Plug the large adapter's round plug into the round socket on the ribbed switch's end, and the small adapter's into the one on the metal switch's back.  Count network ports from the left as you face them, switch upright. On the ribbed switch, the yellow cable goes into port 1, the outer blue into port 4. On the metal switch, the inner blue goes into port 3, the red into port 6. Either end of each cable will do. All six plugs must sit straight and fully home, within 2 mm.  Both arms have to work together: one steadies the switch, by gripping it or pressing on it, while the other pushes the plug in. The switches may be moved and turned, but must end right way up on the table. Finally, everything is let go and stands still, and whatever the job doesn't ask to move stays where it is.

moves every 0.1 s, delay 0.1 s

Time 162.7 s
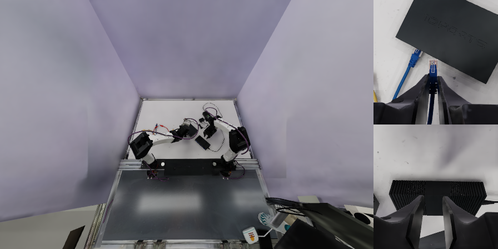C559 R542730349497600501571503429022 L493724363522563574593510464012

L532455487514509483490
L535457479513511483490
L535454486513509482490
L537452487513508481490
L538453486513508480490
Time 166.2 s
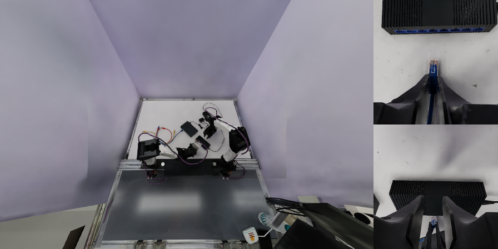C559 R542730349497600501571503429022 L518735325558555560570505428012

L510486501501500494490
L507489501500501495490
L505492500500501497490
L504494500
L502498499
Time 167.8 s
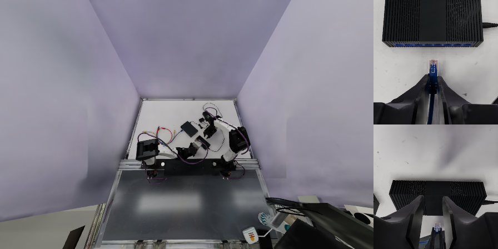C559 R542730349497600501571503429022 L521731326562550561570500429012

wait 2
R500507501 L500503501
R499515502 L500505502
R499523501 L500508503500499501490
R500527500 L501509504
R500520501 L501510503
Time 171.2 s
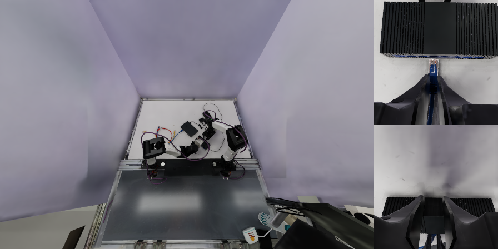C559 R541739349497600500570502429022 L523736332559553561571501430012

L501502503
L501503502
L501502502
L501502502
L501501502
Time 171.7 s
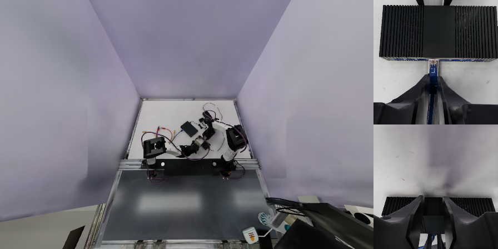C559 R541739349497600500570502429022 L524736332559552561571500430012

L501501502500499501490
L501500502
L501500503
L500500503
L500499503
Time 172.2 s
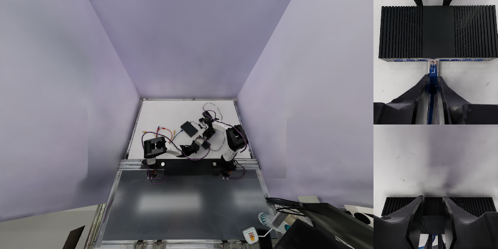C559 R541739349497600501570502429022 L525736333559553561571501430012

L500499503
L500499503
L500499503
L500499503
L500499502
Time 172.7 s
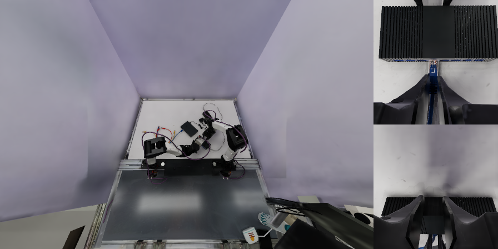C559 R541739349497600501570503429022 L525736333559553561572501430012

hold
hold
hold
L501500502
L502500503
L504500505
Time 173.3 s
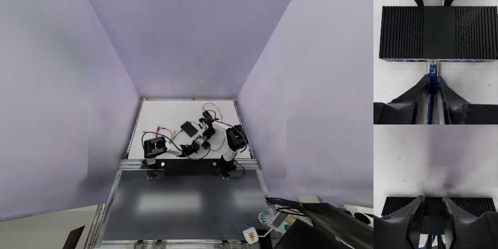C559 R541739350497600501570503429022 L525736333558553561572501430012

L505500505
L506500505
L506499506
R499500498 L507499507
R498500497 L508499508
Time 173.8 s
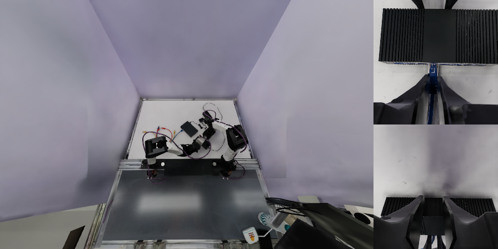C559 R542739350499600502570503429022 L526736335558554562572502431012

R497500496 L508499508
R497500495498499502500 L508499508
R496499495498499502500 L508499508
R496499495498499502500 L507499507
R496500495498499502500 L507499506
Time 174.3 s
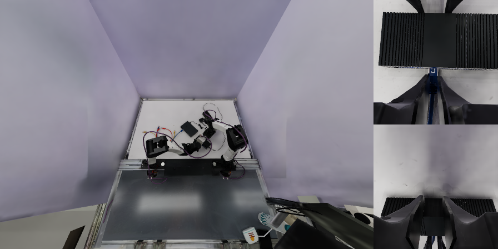C559 R542739351499600503570503429022 L527736336557554562572503431012

R496500494497499502500 L507499506500500497490
R496500494497499502500 L507499506500500496490
R496499494497499502500 L507499506500500496490
R496499494497499502500 L507499506499500496490
R496499494497499502500 L507499506499499496490
R496499494497499502500 L506499506500499496490
R496499494497499502500 L506499505500499496490
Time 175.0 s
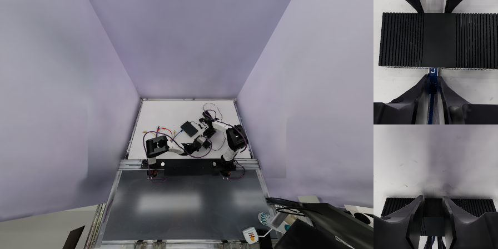C559 R542739351499600503570503428022 L528736336557555561572503430012

R495499494497499502500 L506499505500500496490
R496499494497499502500 L506499506500499497490
R496499494497499502500 L506499505500500497490
R496499494497499502500 L506499505500499496490
R496500494497499502500 L506499505500499496490
R497499495497499502500 L505499504500499496490
R498499497497499502500 L504499504500499496490
R500499499497499502500 L503499503500499496490
R502499500498499502500 L503499502500499497490
R503499502498499502500 L502499502500499497514
R505499503 L503499502500500496512
R506488504 L503499502500499496511
R511477510502500498500
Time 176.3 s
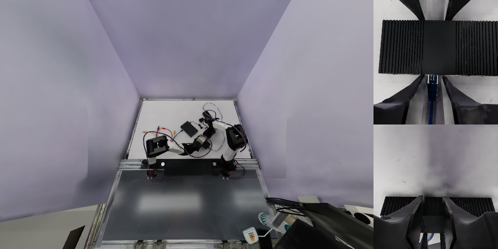C559 R541739350495600499570503429022 L528736337558554562572502431023

R507466515503500497500 L500488500
R504461519503500497500 L499476499
R495473527504500496500 L493465499499498499500
R489490534504499495500 L488455499499497499500
R490505531504499493500 L485458499499496499500
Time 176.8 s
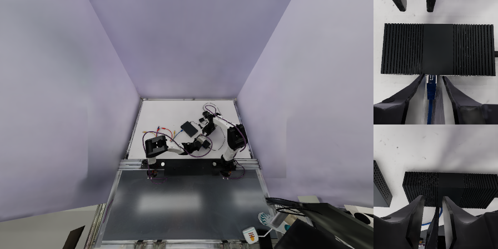C559 R537727355490599498571505430022 L529731337559552562572501431023

R498510523504500492500 L470473503499489502500
R507504517506502493500 L455490506499482505500
R511498517508503493500 L455501506498483507500
R512497518508503493500 L447504507499480506500
R512497518508503493500 L441506508499478507500
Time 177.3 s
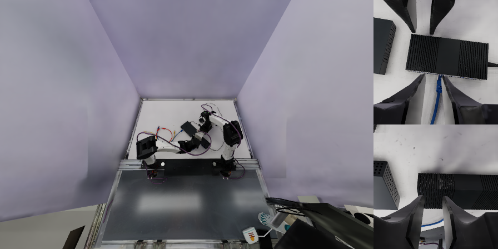C559 R533730357491599493573502431022 L524719339554549569580497440023

R512497518509502494500 L443509507499480507500
R512499516508502493500 L441507508499478507500
R512500514507502494500 L438507509499476506500
R509499512506501495500 L442508507499479507500
R507499510505501497500 L438507507499478507500
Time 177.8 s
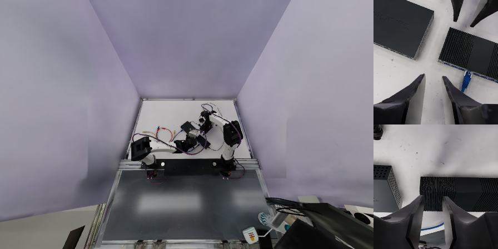C559 R534730359494600496572502431022 L510718343537550578591496459023

R504498507504501498500 L436507507499477507500
R503499504 L441508505499479508500
R501498502 L437508506499478508500
L435508505499477508500
R500498499 L439508504499479508500
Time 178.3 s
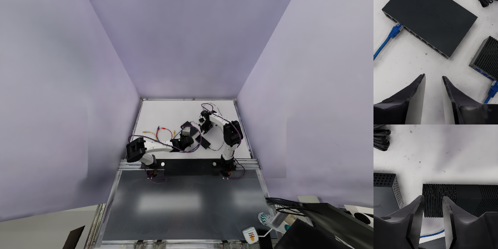C559 R535730361497600500572502430022 L496717348519551584598495481023

R499498499 L436506504500478508500
R499499498 L434506503500477509500
R499500498 L439507501499480509500
R499501498 L436506502499479510500
R499501498 L434505501499478510500
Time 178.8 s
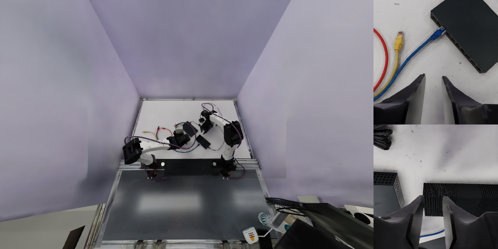C559 R536729361497600501571503430022 L481716352498552586600494506023

R499501498 L440505500499480510500
L437503500499479509500
L437502499499479509500
L442500499500481509500
L440499498500480509500
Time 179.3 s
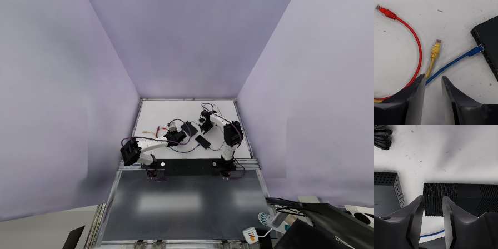C559 R536729361497600501571503430022 L465716356477553582595495530023

L439500498499479509500
L444500497498481509500
L442500497498480509500
L443500497498480509500
L449499496499483509500
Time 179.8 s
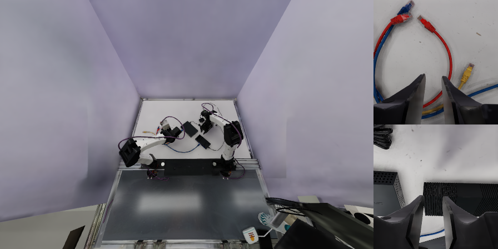C559 R535729361497600501571503430022 L449717360458553573585496552023

L448501497498482509505
L448503496498482509505
L450505495497483509500
L449509495496482509500
L450512496496481509500
